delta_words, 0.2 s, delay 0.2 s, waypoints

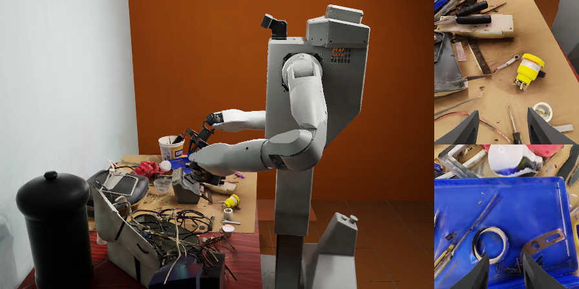R -136 805 2073, -58 78 -24, -51 -11 85, 32. L -18 729 1559, 22 68 70, 93 8 -37, 45. Camera 901, 0 34 94, 100 0 0

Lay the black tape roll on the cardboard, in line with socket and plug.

R left 12 down 8 away 3 tipaway 4 ccw 10 tipright 9 L left 10 up 7 near 9 tipaway 3 ccw 5 tipright 3 open 1
